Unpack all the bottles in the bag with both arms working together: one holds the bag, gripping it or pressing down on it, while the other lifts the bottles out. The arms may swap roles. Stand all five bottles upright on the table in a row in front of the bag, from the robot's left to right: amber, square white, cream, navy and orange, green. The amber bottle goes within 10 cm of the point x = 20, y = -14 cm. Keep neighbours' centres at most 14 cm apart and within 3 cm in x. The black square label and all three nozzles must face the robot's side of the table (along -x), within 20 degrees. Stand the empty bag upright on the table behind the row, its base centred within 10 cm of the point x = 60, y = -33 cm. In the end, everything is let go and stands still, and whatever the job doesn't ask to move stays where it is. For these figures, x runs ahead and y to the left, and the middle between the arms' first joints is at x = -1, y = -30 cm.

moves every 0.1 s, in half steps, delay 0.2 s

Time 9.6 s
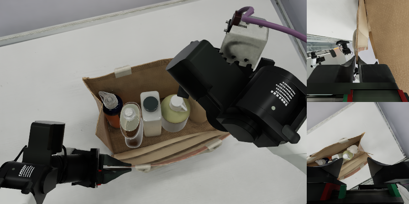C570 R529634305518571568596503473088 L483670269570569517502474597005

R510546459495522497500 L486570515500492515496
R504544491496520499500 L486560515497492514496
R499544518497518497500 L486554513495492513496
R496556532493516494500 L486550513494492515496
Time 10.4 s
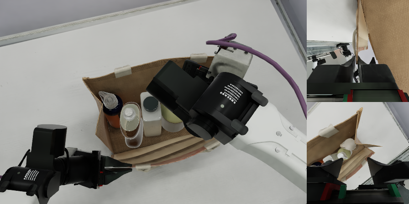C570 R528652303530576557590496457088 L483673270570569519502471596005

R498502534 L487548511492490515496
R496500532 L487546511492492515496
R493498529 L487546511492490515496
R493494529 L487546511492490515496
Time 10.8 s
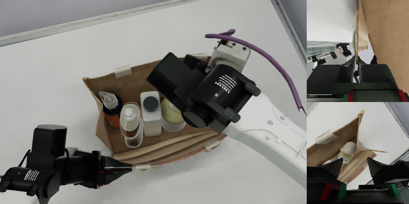C570 R528654307531576557589497455088 L483674270570569520502470595005

R495494530 L487546511492490515496
R495494528 L487546511492490515496
R497494522 L487546511492490515496
R496492516 L487546511492490515496
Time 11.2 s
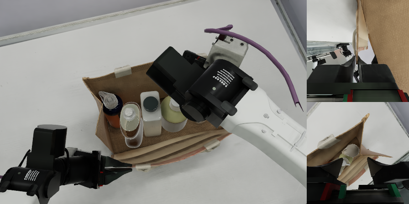C570 R528655310531576557589497455088 L483674270570569520502470595005

R495490511 L487546511492490515496
R496490509 L487546511492490515496
R498490510 L487546511492490515496
R498490510 L487546511492490515496
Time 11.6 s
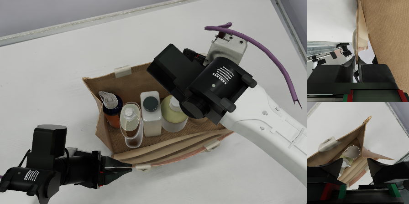C570 R528655310531576557589497455088 L483674270570569520502470595005

R498490510 L487546511492490515496
R498494508 L487546511492490515496
R501498504 L487546511492490515496
L487546511492490515496
L487546511492490515496
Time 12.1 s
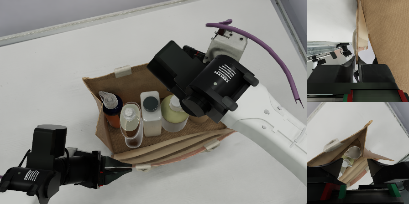C570 R527653312530576558590499456088 L483674270570569520502470595005

L487546511492490515496
R501518513 L487546511492490515496
R502536525 L487546511492492515496
R505554528 L487546511492490515496
R507574520 L487546511492490515496
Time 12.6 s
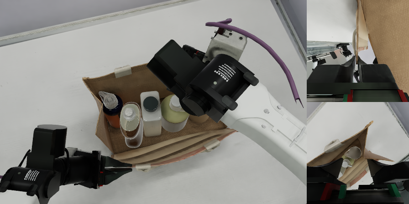C570 R527654313529576559590500456088 L483674270570569520502470595005

R505574512 L487546511492490515496
R500564508 L487546511492490515496
R498550508 L487546511492490515496
R499542506 L487546511492490515496
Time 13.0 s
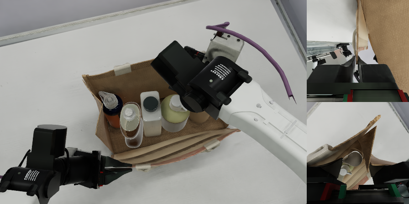C570 R529663316531576558589498455088 L483674270570569520502470595005

R500532502 L487546511492490515496
R500522498 L487546511492490515496
R501518496 L487546511492490515496
R504518493 L487546511492490515496
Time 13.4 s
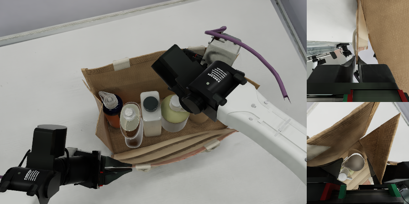C570 R528666318530575559590499456088 L483674270570569520502470595005

R504518491 L487546511492490515496
R504518491 L487546511492490515496
R504514491494498499460 L487546511492490515496
R503506495498500500460 L487546511492490515496
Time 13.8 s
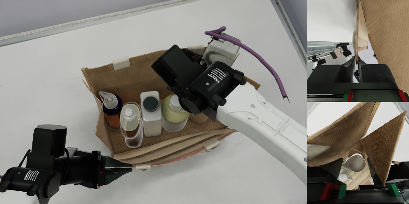C570 R528667317530575559590499456088 L483674270570569520502470595005

R503502497498500500460 L487546511492490515496
R503502497498500500460 L487546511492490515496
R503502497498500500460 L487546511492490515496
R503502497498500500460 L487546511492490515496
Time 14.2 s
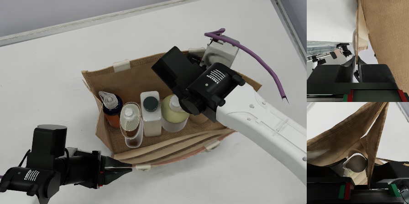C570 R528668317529576558590499456062 L483674270570569520502470595005

R503482497 L487546511492490515496
R503462497 L487546511492490515496
R506438493500500498490 L487546511492490515496
R508414492505498497490 L487546511492490515496
R508392492513498497490 L487546511492490515496
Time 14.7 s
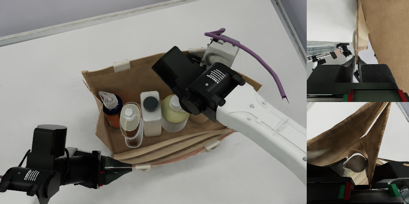C570 R529668316530577556590497456062 L483674270570569520502470595005

R505376495521496499490 L487546511492490515496
R508366494525496500490 L487546511492490515496
R509358488527494501490 L487546511492490515496
R509350482529492501490 L487546511492490515496
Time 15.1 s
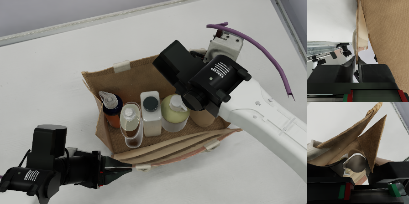C570 R530661315531578554590495457062 L483674270570569520502470595005

R512342478530490503490 L487546511492490515496
R514360485530494503490 L487546511492490515496
R517354480532492506490 L487546511492490515496
R515350473532490506490 L487546511492490515496
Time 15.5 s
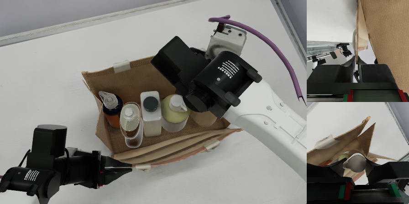C570 R529651311528577557592495461062 L483674270570569520502470595005

R517336459532484506490 L487546511492490515496
R517352467531486508490 L487546511492490515496
R521346458532484510490 L487546511492490515496
R529342443531476510490 L487546511492490515496
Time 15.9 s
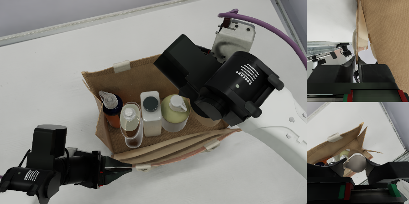C570 R529640307523575561595497468062 L483674270570569520502470595005

R528366455527480507490 L487546511492490515496
R531358442527474509490 L487546511492490515496
R531370436523466508490 L487546511492490515496
R527376426521456507490 L487546511492490515496
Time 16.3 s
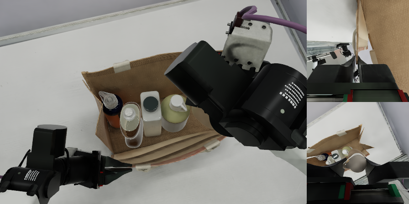C570 R530628300515573567598500478062 L483674270570569520502470595005

R519394424516448508490 L487546511492490515496
R514408427514444510490 L487546511492490515496
R506428435513444507490 L487546511492490515496
R496448441509444506490 L487546511492490515496
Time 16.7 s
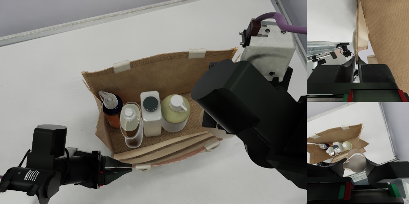C570 R533618289500572569600500500062 L483674270570569520502470595005

R485468447507442504490 L487546511492490515496
R475478452507442506490 L487546511492490515496
R469482459508440510490 L487546511492490515496
R462478462511440515490 L487546511492490515496
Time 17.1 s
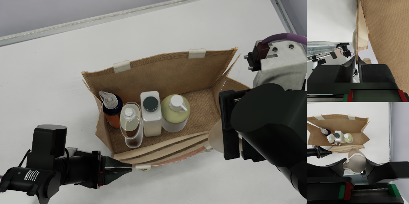C570 R535617279486576563596496526062 L483674270570569520502470595005

R459476465512438519490 L487546511492490515496
R455474464513438522490 L487546511492490515496
R453480466513438522490 L487546511492490515496
R449482466513438524490 L487546511492490515496
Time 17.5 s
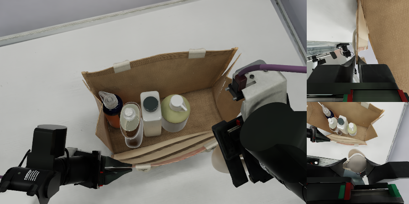C570 R534623272473581553586496551062 L483674270570569520502470595005

R449486466513436524490 L487546511492490515496
R447486466512436526490 L487546511492490515496
R447488466512436526490 L487546511492490515496
R446490468514436526490 L487546511492490515496
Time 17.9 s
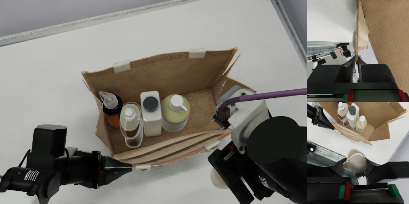C570 R532629265461583540569498572062 L483674270570569520502470595005

R444494469514436528490 L487546511492490515496
R444498469514436528490 L487546511492490515496
R444502469514436528490 L487546511492490515496
R441504471511434530490 L487546511492490515496
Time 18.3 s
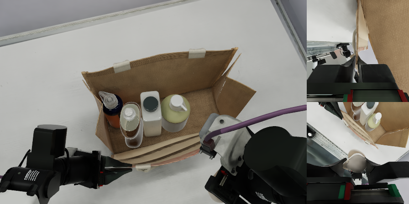C570 R531637259453585525548501588062 L483674270570569520502470595005

R441512471511434530490 L487546511492490515496
R442518469511434532490 L487546511492490515496
R445526474513442532490 L487546511492490515496
R447528481512450534490 L487546511492490515496
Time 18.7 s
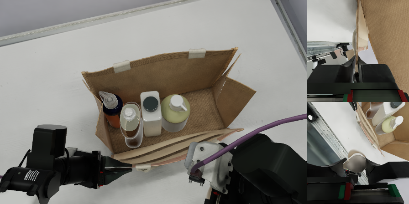C570 R529648254449586508522504597062 L483674270570569520502470595005

R448524487512458534490 L487546511492490515496
R446498495512468534490 L487546511492490515496
R446488501512478534490 L487546511492490515496
R447482505512486534490 L487546511492490515496
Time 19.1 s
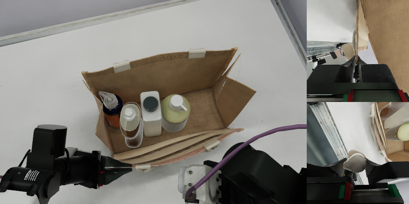C570 R529661250448586497504506600062 L483674270570569520502470595005

R451486506510490533490 L487546511492490515496
R455486505509490531490 L487546511492490515496
R455478505509492531490 L487546511492490515496
R453472505509492531490 L487546511492490515496
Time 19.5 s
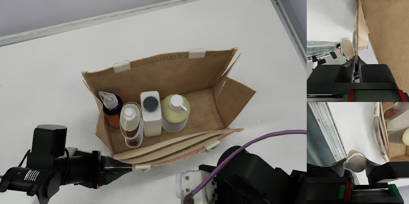C570 R528666249447584496501506600062 L483674270570569520502470595005

R453468507509492529490 L487546511492490515496
R453466507509492529490 L487546511492490515496
R455470505507492529490 L487546511492490515496
R457476506508494527490 L487546511492490515496
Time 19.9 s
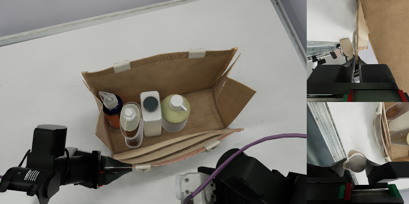C570 R528669249445584496500505600062 L483674270570569520502470595005

R460476504506494524490 L487546511492490515496
R459474506507494522490 L487546511492490515496
R461476507505494520490 L487546511492490515496
R461476507505494520490 L487546511492490515496
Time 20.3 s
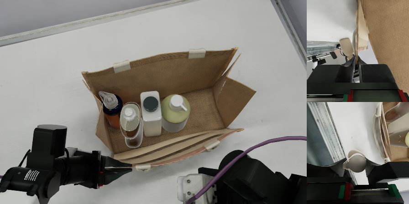C570 R527669249443582497500504600062 L483674270570569520502470595005

R463476507505494520490 L487546511492490515496
R463476507505494520490 L487546511492490515496
R465476508506494518490 L487546511492490515496
R470476505504496516490 L487546511492490515496
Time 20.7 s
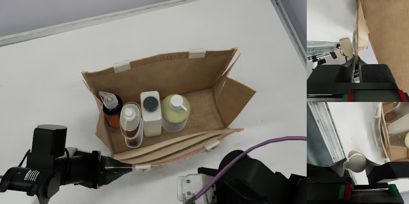C570 R526669249441581497499504600062 L483674270570569520502470595005

R476478504503496513490 L487546511492490515496
R484480504504498509490 L487546511492490515496
R489482501502498507490 L487546511492490515496
R495486503 L487546511492492515496
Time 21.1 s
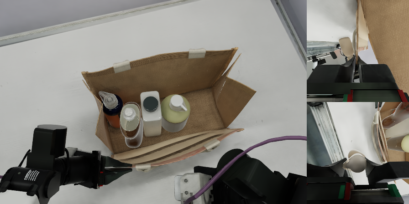C570 R523668250437578496497503600062 L483674270570569520502470595005

R498488501 L487546511492490515496
R498488501 L487546511492490515496
R498496501 L487546511492490515496
R498506501 L487546511492490515496
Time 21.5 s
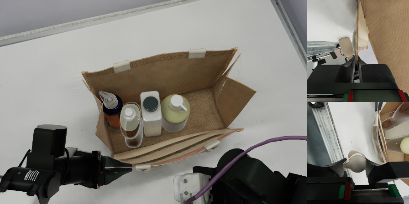C570 R523668250437577496497502600062 L483674270570569520502470595005

R498508501 L487546511492490515496
R498510501 L487546511492490515496
R502512500500502500527 L487546511492490515496
R504514499500502498527 L487546511492490515496
R507516498499502498526 L487546511492490515496
R514522495498502493500 L487546511492490515496
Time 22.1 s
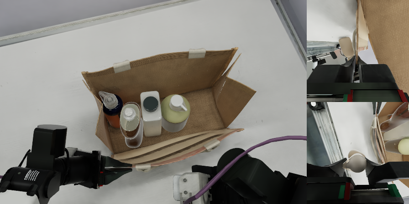C570 R521666251434575498497500600085 L483674270570569520502470595005

R519530490495502488500 L487546511492490515496
R521532491493502486500 L487546511492490515496
R521532491495502486500 L487546511492490515496
R525502492495502488500 L487546511492490515496
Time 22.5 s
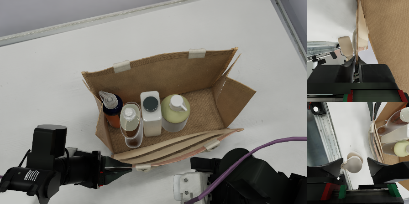C570 R520665251432573498496499600088 L483674270570569520502470595005

R528472495497502489500 L487546511492490515496
R530440497498502491500 L487546511492490515496
R524410502 L487546511492490515496
R521392524502504499496 L487546511492490515496
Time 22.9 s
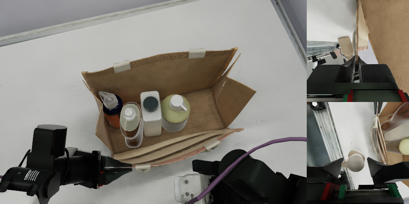C570 R523665250436576496496502600088 L483674270570569520502470595005

R522388543499506496500 L487546511492490515496
R513412565498508493488 L487546511492490515496
R503442571496508493491 L487546511492490515496
R499468570494506490493 L487546511492490515496
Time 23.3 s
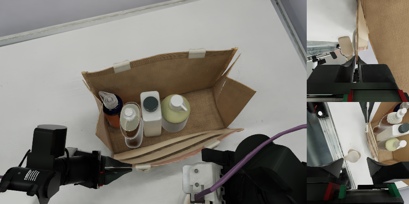C570 R523647257433575502501499600082 L483674270570569520502470595005

R501480546494502492500 L487546511492490515496
R495476552497502497491 L487546511492490515496
R491476560498502500491 L487546511492490515496
R487474577500506502493 L487546511492490515496
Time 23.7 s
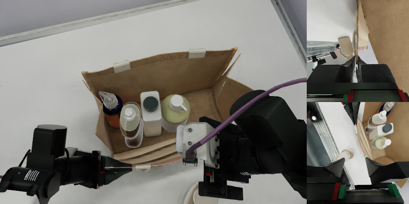C570 R522645267437578503506501600074 L483674270570569520502470595005

R488480563 L487546511492490515496
R489484561500504502495 L487546511492490515496
R487482567500504502495 L487546511492490515496
R483478584501506504500 L487546511492490515496
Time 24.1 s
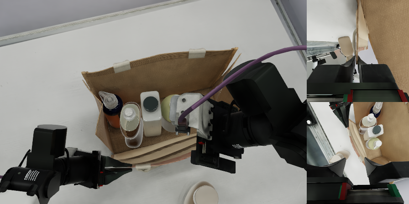C570 R520644278438578505510502599066 L483674270570569520502470595005

R487484567 L487546511492490515496
R490494565498504501500 L487546511492490515496
R487494567499504504500 L487546511492490515496
R484490579501506504500 L487546511492490515496
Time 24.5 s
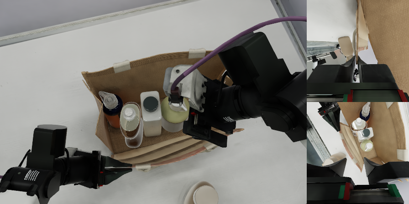C570 R518644289438578507514502599063 L483674270570569520502470595005

R489496567 L487546511492490515496
R487508550 L487546511492490515496
R489510534503500505500 L487546511492490515496
R489512528504500507500 L487546511492490515496
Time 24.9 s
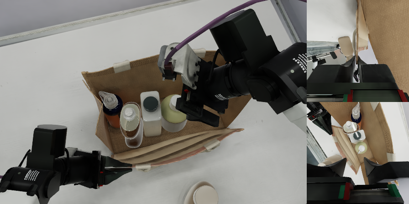C570 R516646300439579509518503598063 L483674270570569520502470595005

R488514530504500507500 L487546511492490515496
R491520527 L487546511492490515496
R492520525 L487546511492490515496
R492520523 L487546511492490515496
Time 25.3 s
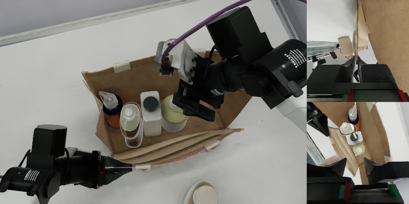C570 R514647302438577510518502598063 L483674270570569520502470595005

R493520521 L487546511492490515496
R495522519500502502500 L487546511492490515496
R496520517 L487546511492490515496
R497516514 L487546511492490515496
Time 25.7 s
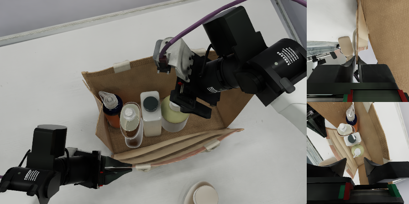C570 R513650304437577511518501598063 L483674270570569520502470595005

R499510514 L487546511492490515496
R500508510 L487546511492490515496
R500508508 L487546511492490515496
R502508509 L487546511492490515496
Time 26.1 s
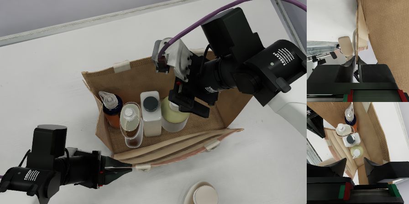C570 R513651305437577511518501598063 L483674270570569520502470595005

R502508509 L487546511492490515496
R502508507 L487546511492490515496
R501504504 L487546511492490515496
L487546511492490515496
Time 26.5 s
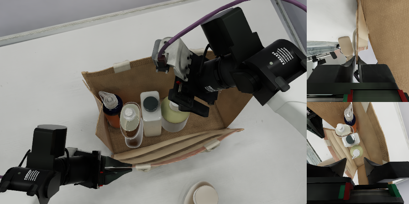C570 R513652306437577511519501598063 L483674270570569520502470595005

L487546511492490515496
L487546511492490515496
L487546511492490515496
L487546511492490515496
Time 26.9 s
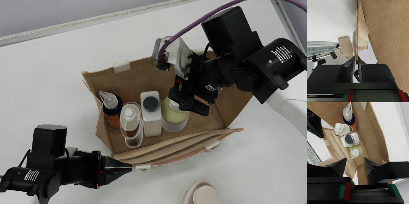C570 R513652306437577511519502598063 L483674270570569520502470595005

R497524503 L487546511492490515496
R494550509 L487546511492490515496
R490572508 L487546511492490515496
R485574511 L487546511492490515496
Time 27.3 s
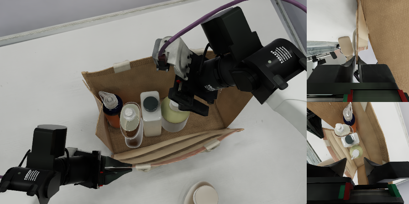C570 R513655306437577510519502598063 L483674270570569520502470595005

R480562514 L487546511492490515496
R478552515505500503500 L487546511492490515496
R482538514505500503500 L487546511492490515496
R483530510505500503500 L487546511492490515496
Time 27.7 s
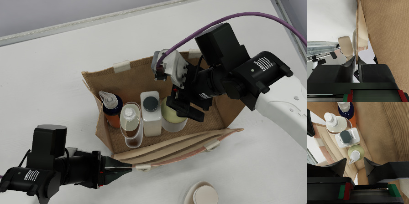C570 R512667307438578509520504598063 L483674270570569520502470595005

R486516507 L487546511492490515496
R489508503 L487546511492490515496
R489502501 L487546511492490515496
R492502498 L487546511492490515496
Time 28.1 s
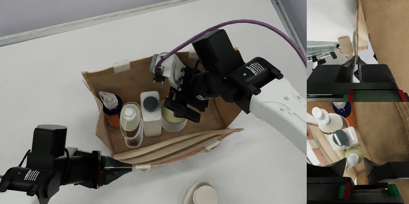C570 R511670308437577511520503598063 L483674270570569520502470595005

R493504494 L487546511492490515496
R495504495 L487546511492490515496
R497504495500498498460 L487546511492490515496
R499502498500500498460 L487546511492490515496
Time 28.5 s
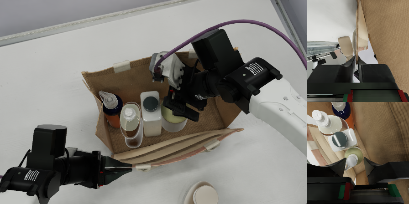C570 R510670308436576511520502598063 L483674270570569520502470595005

R502502500500500498460 L487546511492490515496
R506508500499502496463 L487546511492490515496
R506508500499502496464 L487546511492490515496
R509508498500502494465 L487546511492490515496
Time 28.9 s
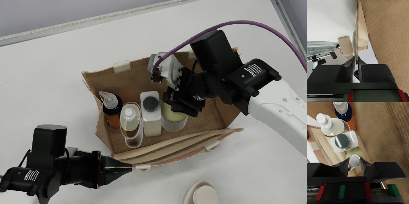C570 R509669308435575511519502598037 L483674270570569520502470595005

R509510498500500494465 L487546511492490515496
R509512496498500493490 L487546511492490515496
R509512496498500493490 L487546511492490515496
R509512496498502493490 L487546511492490515496
